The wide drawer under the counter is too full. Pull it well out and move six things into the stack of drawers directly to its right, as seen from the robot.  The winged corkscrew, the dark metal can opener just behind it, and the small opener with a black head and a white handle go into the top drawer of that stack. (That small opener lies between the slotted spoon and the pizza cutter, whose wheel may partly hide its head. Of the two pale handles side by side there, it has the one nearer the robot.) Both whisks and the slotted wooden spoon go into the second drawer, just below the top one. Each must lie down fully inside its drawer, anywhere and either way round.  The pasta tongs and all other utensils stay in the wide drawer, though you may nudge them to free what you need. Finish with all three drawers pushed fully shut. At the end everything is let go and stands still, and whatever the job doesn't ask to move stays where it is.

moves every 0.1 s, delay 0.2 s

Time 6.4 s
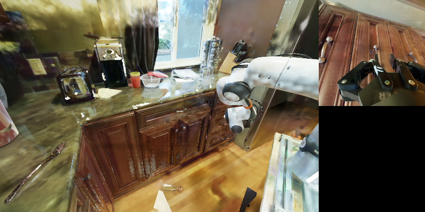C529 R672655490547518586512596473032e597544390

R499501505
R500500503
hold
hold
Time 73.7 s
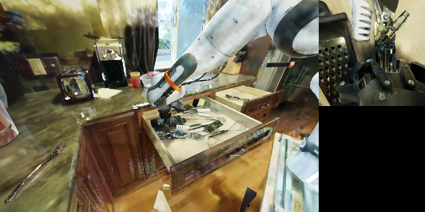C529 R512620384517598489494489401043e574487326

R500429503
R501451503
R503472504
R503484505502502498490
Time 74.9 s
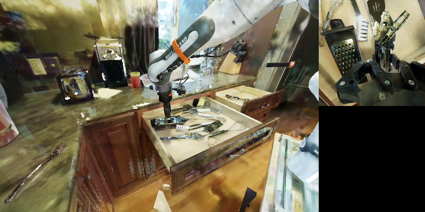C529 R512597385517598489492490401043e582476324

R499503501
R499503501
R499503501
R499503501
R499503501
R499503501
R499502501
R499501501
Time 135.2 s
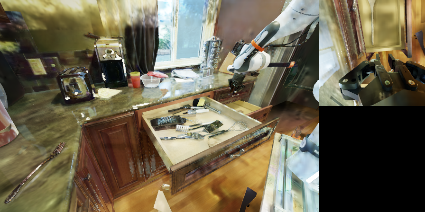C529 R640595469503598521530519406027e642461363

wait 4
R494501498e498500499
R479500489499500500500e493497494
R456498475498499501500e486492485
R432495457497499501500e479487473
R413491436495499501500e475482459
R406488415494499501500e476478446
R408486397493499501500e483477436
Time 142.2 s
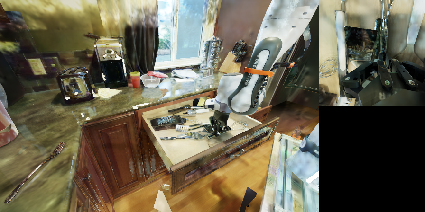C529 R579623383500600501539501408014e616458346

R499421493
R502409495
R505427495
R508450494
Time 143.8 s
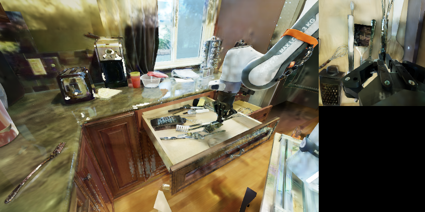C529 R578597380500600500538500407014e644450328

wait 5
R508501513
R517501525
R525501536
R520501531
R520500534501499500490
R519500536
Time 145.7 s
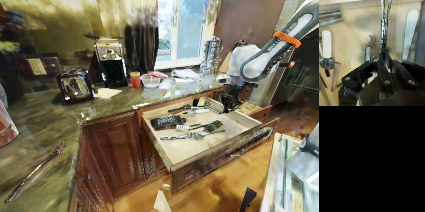C529 R598596405501600502535502406014e644451333

R523502543
R517502537
R518502538502499500490
R518502540
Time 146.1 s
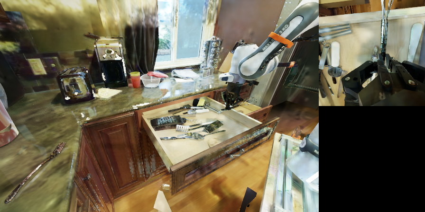C529 R606596414502600504536503407014e643451336

R521502544502500501490
R516502537
R517502539
R518502540502499500490
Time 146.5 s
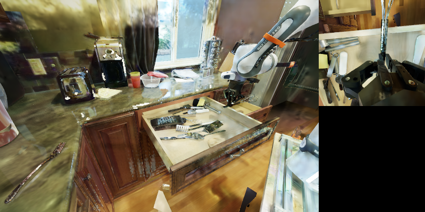C529 R613596423502600505535504406014e641452340

R521502545
R516502538
R518503539502499500490
R519503541
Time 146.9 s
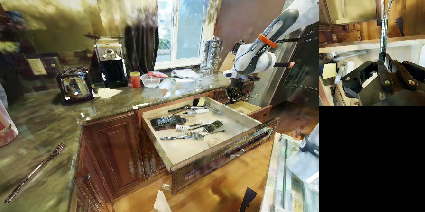C529 R619596431502600506535504406014e638453343

R522502545502500500490
R517502538
R518503539
R519503540501499500490
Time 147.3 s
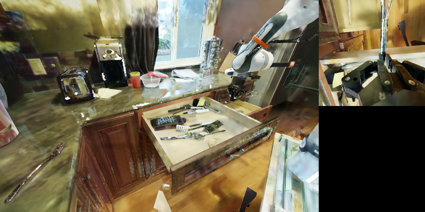C529 R627596442503600508534506406014e635455349

R522502544
R517502537501499500490
R516504538
R516507539501499500490
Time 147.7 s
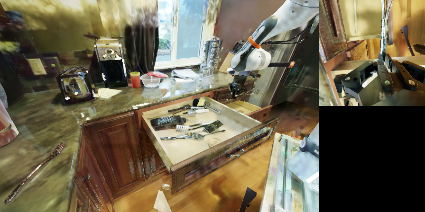C529 R635596452503600509534507406014e632457355

R517508541
R516521539502499501490
R513532535502499502490
R509538530503499502490
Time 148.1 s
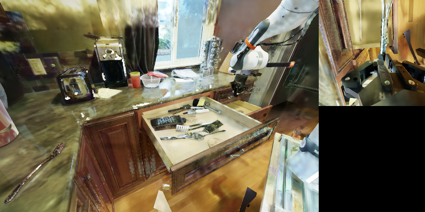C529 R642597460504599511533509406014e630461362

R507545527504499502490
R505548524504499502490
R504551522505499503490
R502539520504499502490
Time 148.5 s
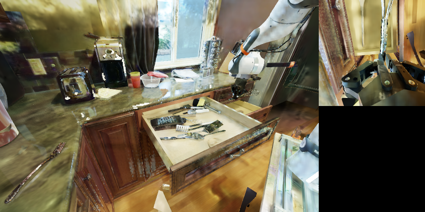C529 R646606465503599512533510406014e629466370

R503539520505499502490
R503540520505499503490
R503545521506500504490
R503537518505500503490
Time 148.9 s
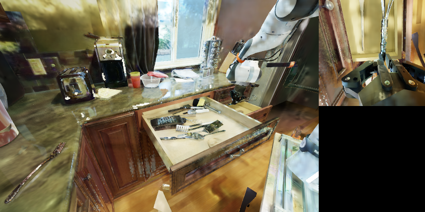C529 R648619467501599514533513406014e630474379

R504540518505500502490
R504542519505500502490
R504547521506500503490
R503538518505500503490
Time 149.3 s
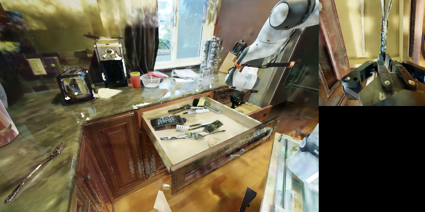C529 R651630470499599517532516407014e634482387

R507539522505502502490
R511539526505503502490
R512542530505505503490
R509534525504504502490
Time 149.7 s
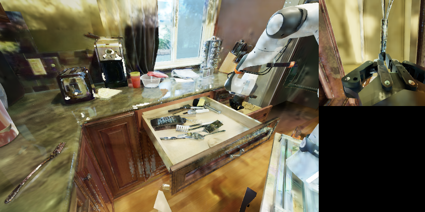C529 R654641472498598519531519407014e639490393

R511536526504504502490
R512538528504505502490e519543518
R513541531505506503490e520548518
R510535527504505502490
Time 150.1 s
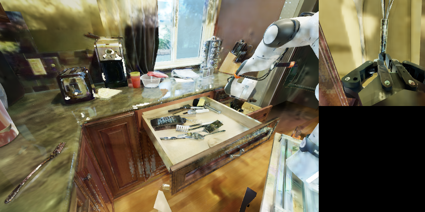C529 R658650477497598521526521406014e644499398

R508529523504504501490
R503522520503502501490
R499516517503501501490
R498513515503501501490
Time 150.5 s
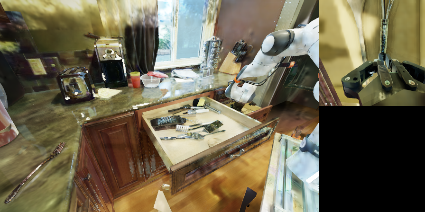C529 R663658481496597522523522405014e647507401

R498510512
R498509510
R497508509
R497507508
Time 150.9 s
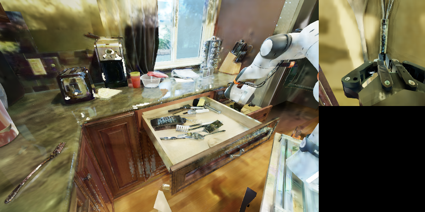C529 R663660483496597523522523405014e648510402

R496506507
R496506506
R496506506501500501516
R496506505501500501516
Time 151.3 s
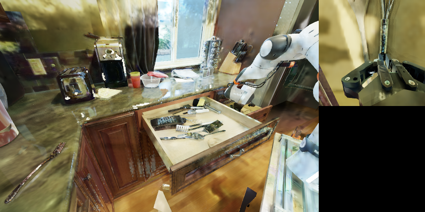C529 R664661484496597523522524405014e648511402

R496506504501500501516
R497505503501500500507
R499503502
R500500500500500500500
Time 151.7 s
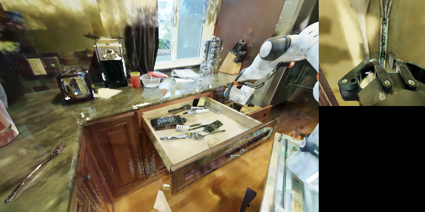C529 R662662485496597524522524405030e648512402

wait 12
R491482489499497499500
R481464479499495498500
R472446470498493498500
R466431462498491497500
R474441467498493497500
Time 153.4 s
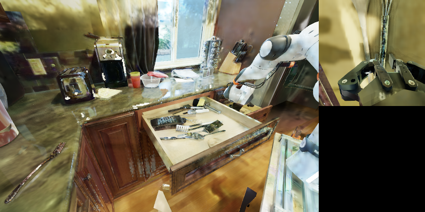C529 R660659484495597524524524406030e646508401

R477438463496498498500
R481436460495502498500
R478431457493509500500
R474424457493513502500
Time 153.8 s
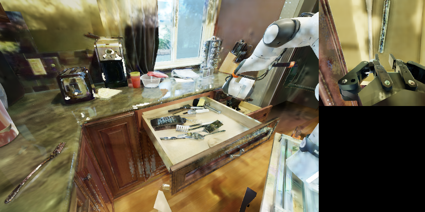C529 R651643478496597523529523407030e640493395

R479440464494511502500e480445456
R479439463494512503500
R480439461494513503500
R479433459493516503500
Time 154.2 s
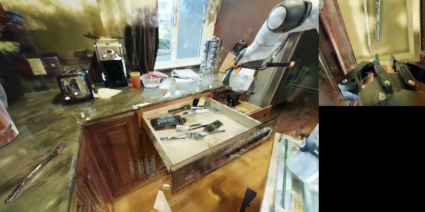C529 R644627472496598519519519404030e632480384

R474427458493517504500
R478443464495513504500
R478443462495513504500
R479442461494514504500
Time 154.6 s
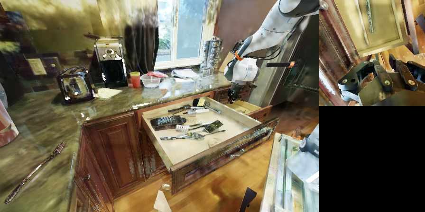C529 R639612467497599515507515401030e629470374

R485455467495511503500
R488469474497508503500
R494484479498505502500
R499494482498503501500
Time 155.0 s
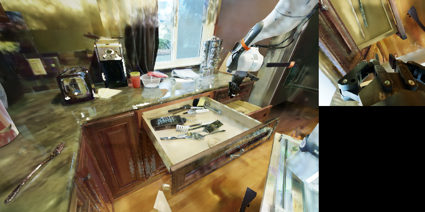C529 R632596461496599512496512401030e631461362

R500497485497502501500
R499497487
R498495490
R498494494
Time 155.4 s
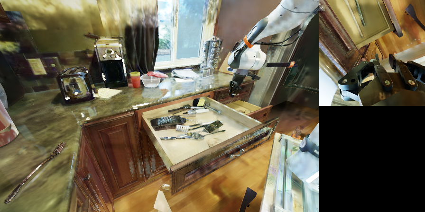C529 R633596458495599510494510401030e632459359

R498495496
R499497498
hold
hold
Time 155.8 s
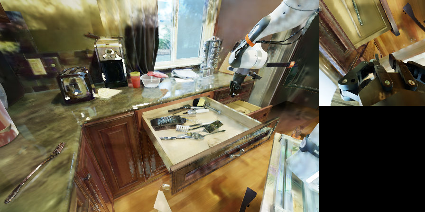C529 R632595456494599510493509401030e632459358

R501502502
R501502502
R500502502
R500502502
R501502502
R501502502
R500502502
R498502502e498501502
R492502501500501500500e497501501
R482501499500503500500e495500500
R469501497500505500500e493500498
R457501494499507500500e491500496
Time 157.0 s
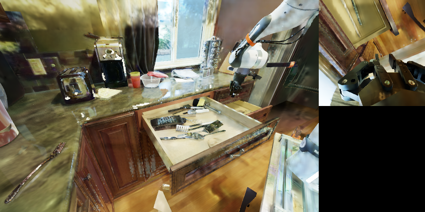C529 R631595456494599509492509401030e632458357

R448500490499508501500e490499494
R441500486499510501500e489499492
R436499481499511501500e489498491
R432499476499512501500e489497489
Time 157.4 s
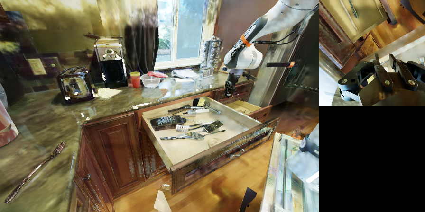C529 R617595453495600508485507401030e629458356

R429498471499513501500e490497487
R429497467500513502500e491496485
R430496463500514502500e493495484
R432495459500514502500e495495483
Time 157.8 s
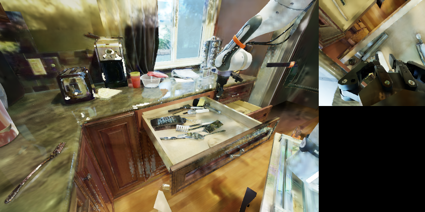C529 R598596448496600507475506403030e625458354

R435494457501514502500e496494482
R439493456501513503500e497494482
R444493456501513503500e499494482
R450493457501512503500e500495484
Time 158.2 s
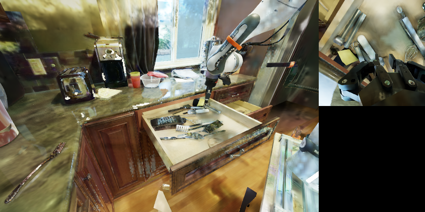C529 R576596436497600506462504408030e621458350

R456493460501511503500e501495485
R463494463501510503500e502495487
R470494468501508503500e503496489
R478495475502506502500e504496491
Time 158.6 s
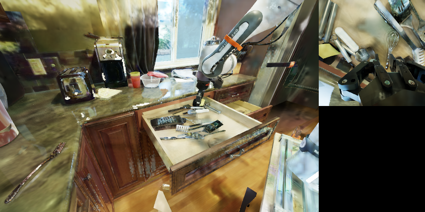C529 R559595422496600506450504413030e618457346

R486495483502505502500e505496493
R493495490501503502500e506497495
R497495494501502503500
R499496496
